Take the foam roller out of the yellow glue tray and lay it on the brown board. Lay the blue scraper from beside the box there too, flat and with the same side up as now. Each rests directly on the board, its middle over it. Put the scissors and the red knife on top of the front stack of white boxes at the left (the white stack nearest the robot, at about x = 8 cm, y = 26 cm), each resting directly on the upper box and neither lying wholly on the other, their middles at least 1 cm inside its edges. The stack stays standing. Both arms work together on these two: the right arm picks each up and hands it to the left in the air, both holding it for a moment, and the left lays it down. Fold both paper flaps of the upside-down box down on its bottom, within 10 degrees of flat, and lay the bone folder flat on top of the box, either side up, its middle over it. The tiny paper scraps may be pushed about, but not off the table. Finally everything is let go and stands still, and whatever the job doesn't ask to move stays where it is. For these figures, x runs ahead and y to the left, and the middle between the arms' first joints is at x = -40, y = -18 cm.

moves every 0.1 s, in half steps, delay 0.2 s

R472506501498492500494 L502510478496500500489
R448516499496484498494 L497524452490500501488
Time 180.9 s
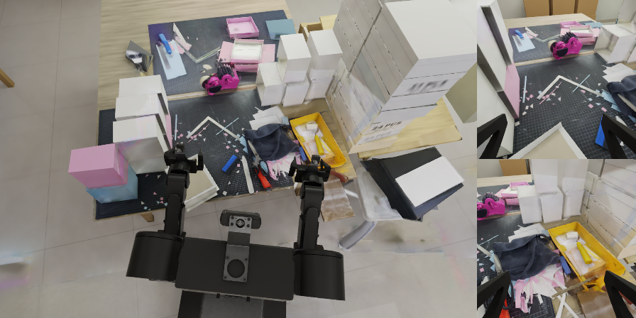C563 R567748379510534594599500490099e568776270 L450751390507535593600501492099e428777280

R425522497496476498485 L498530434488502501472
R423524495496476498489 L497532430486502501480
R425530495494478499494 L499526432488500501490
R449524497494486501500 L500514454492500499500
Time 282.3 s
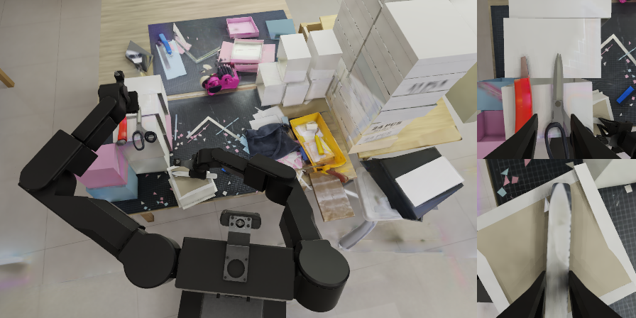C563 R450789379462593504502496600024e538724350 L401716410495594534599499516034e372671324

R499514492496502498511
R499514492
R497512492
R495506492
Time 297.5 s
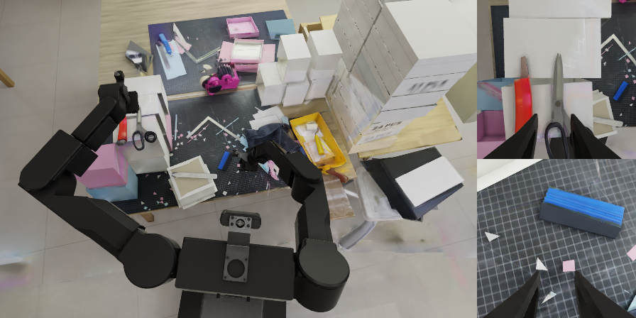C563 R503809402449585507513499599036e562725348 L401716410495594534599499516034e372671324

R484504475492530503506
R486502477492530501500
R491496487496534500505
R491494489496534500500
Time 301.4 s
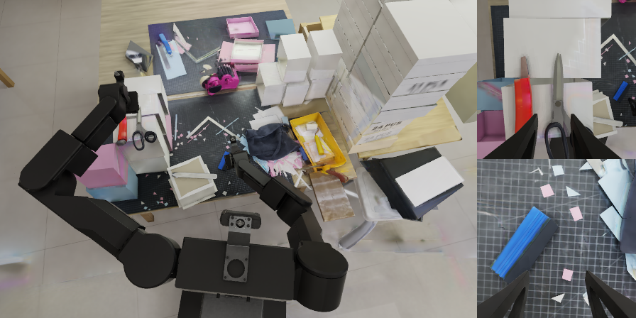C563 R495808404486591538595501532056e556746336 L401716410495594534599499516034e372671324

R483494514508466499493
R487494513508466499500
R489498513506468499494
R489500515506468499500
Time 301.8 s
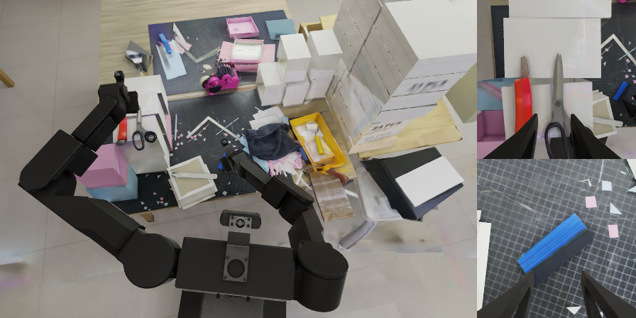C563 R487807404473589537583502556047e557744337 L401716410495594534599499516034e372671324

R489500515506468499493
R485498515506468499495
R483510514504472502495
R481522514504476500500
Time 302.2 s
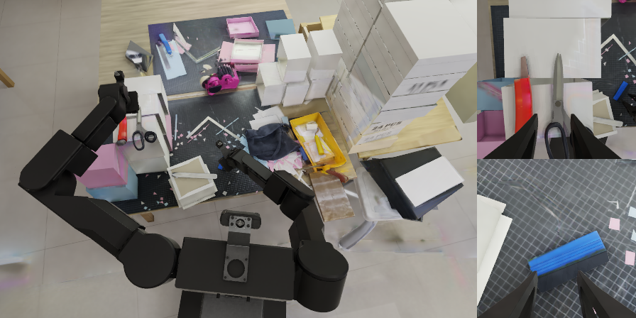C563 R483808404462587532566501576039e555740341 L401716410495594534599499516034e372671324

R495528511502490496500
R511524511
R513514511
R509512507
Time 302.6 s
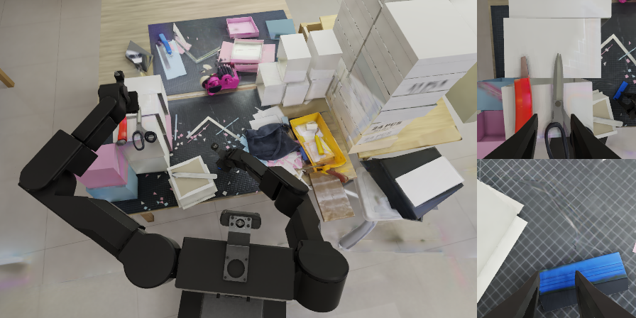C563 R479812405458586528557501582037e550738343 L401716410495594534599499516034e372671324

R502508504
R502508504
R506508503
R506512503
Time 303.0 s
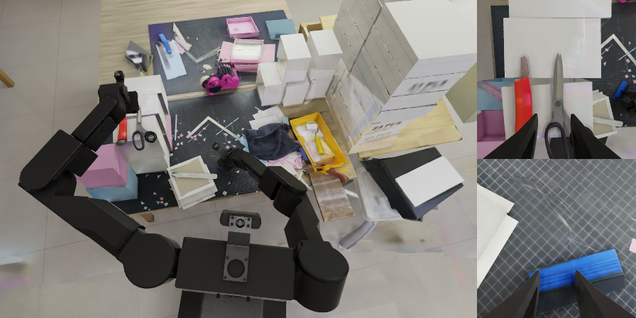C563 R480813406458586529558501581037e549737343 L401716410495594534599499516034e372671324

R512514499500494498500
R520516496500492496500
R531514491499486494500
R539514486499480494500
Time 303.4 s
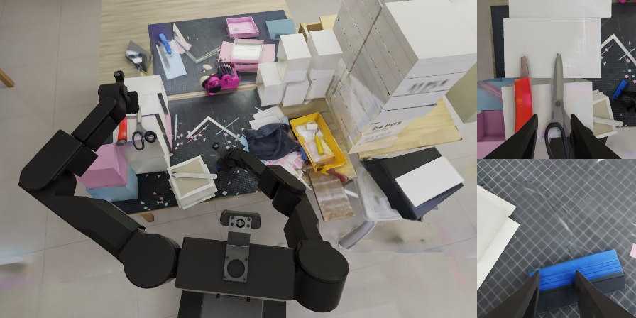C563 R479813406455585529555501583037e549736344 L401716410495594534599499516034e372671324

R553514491499480494500
R562514494499480494500
R566514498501480492500
R568514501501482492500
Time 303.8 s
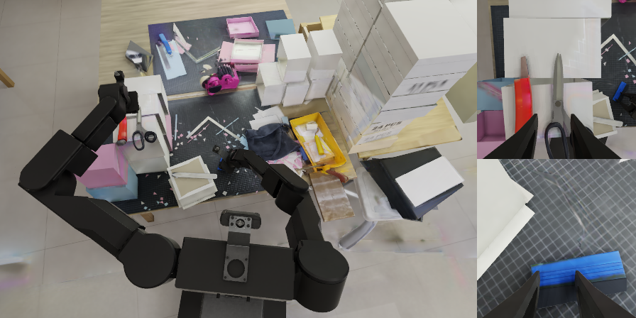C563 R481813403450584521540501592037e551734345 L401716410495594534599499516034e372671324

R571514503499482492500
R575514507501482490500
R575516509501484490500
R573516507499486490500
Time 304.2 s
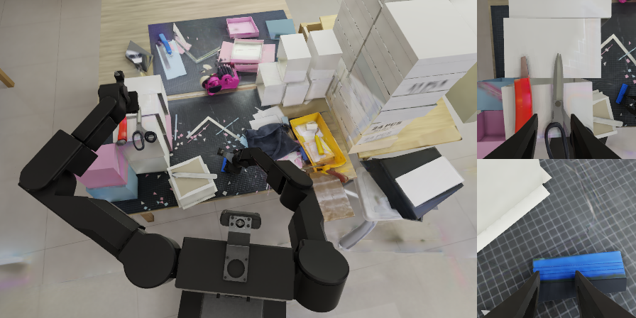C563 R487813401446584513523500597037e553731347 L401716410495594534599499516034e372671324

R571516509501490488500
R563516510501492490500
R551516505499496492500
R545516510499502488500
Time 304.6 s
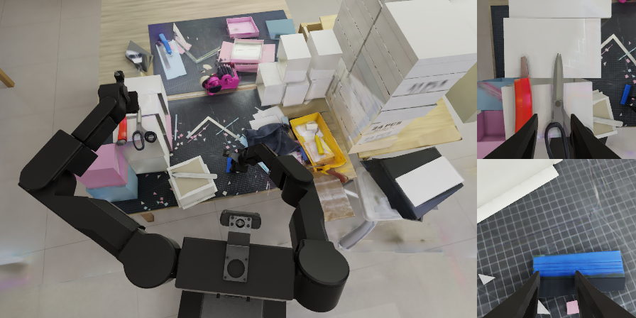C563 R492813400445583507512500599037e553727349 L401716410495594534599499516034e372671324

R533502505499502490500
R530488503501502492500
R529472505500512496500
R521462506500518498500
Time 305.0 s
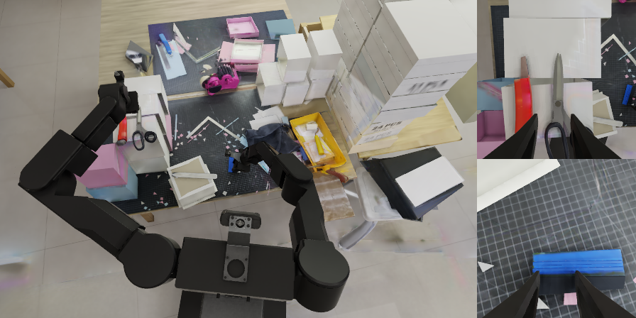C563 R496813400450586506511500599037e555726349 L401716410495594534599499516034e372671324

R494464503500524502500
R480476496498530504500
R479486492496530504506
R487488495496532502506
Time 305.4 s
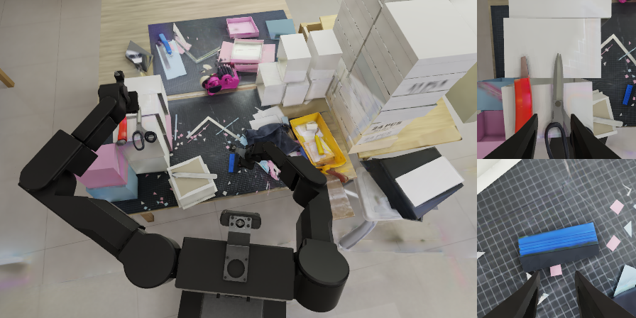C563 R500808404456588516532499595037e565729346 L401716410495594534599499516034e372671324

R498488504498536500507
R496486502498534500500
R490488499498532500505
R490486501498534502500e498534476
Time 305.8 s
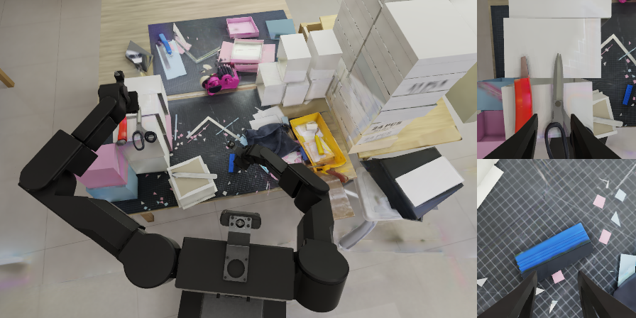C563 R499807405463589525556500583044e568735342 L401716410495594534599499516034e372671324

R488486501498534502505e492534479
R484488500498534502500
R474484501498532502505
R474480503500532502500
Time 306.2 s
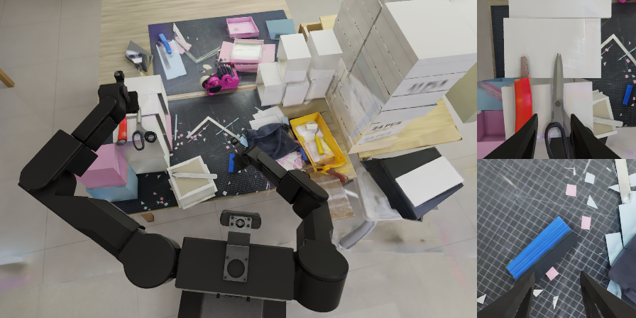C563 R501807406473591533577500563049e567741338 L401716410495594534599499516034e372671324

R480484504498532500505
R482488502498532500500
R484490504498534498505
R484492502498534500500
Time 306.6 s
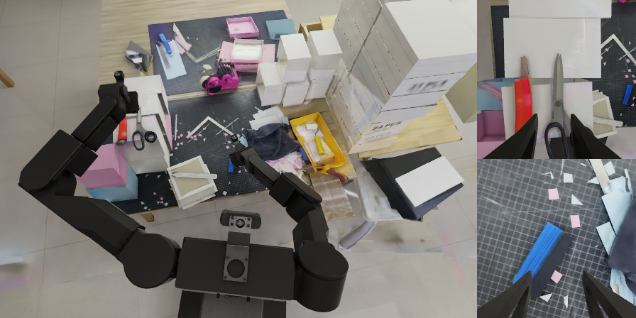C563 R500805408484591538591499541055e561744337 L401716410495594534599499516034e372671324

R486496503498534500505
R492500505496536498500
R498510504496526496500
R496516502498512498500
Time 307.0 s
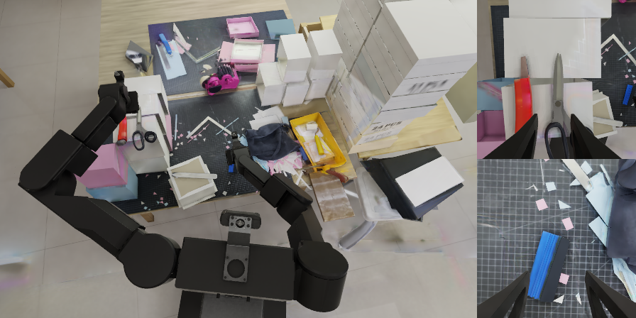C563 R498803409494592540599499516060e554745337 L401716410495594534599499516034e372671324

R504518502498510498500
R508520501498512498500
R502520500498510498500
R496514498
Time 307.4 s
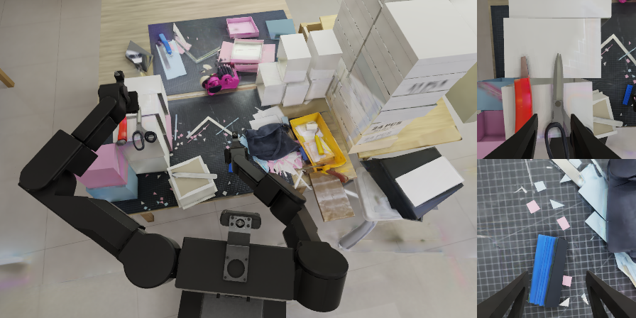C563 R498806409498592539600499508060e549745337 L401716410495594534599499516034e372671324

R498506498
R502504500
hold
hold
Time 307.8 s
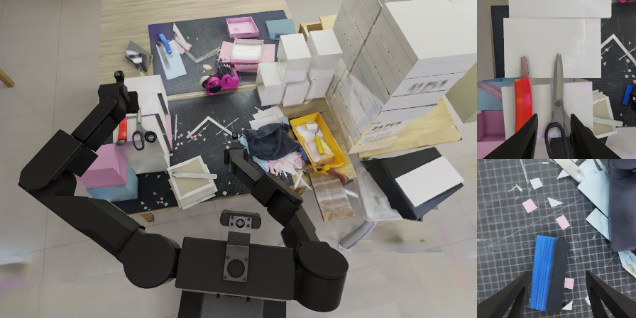C563 R497807409499592538600498506060e547746337 L401716410495594534599499516034e372671324

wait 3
R492502499508502501500
R482504498514502501500
R473524491512500503500
R469534491512500503500
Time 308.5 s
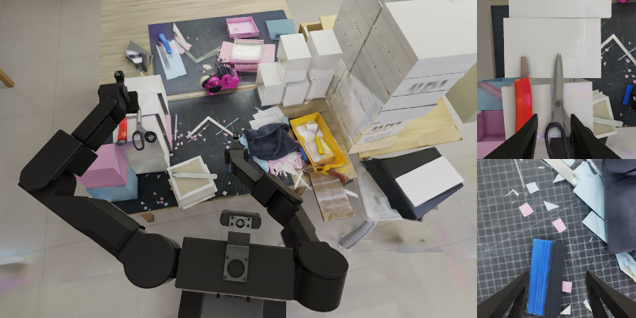C563 R498808410501590543600497503060e546747336 L401716410495594534599499516034e372671324

R485534493
R501532494
R510518501
R504510502
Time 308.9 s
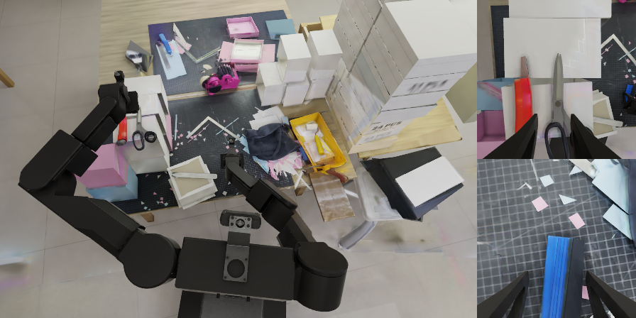C563 R493814409500587548600498503060e542750333 L401716410495594534599499516034e372671324

R498506500
R496508500e497490508
R498508498e499490510
R502506500
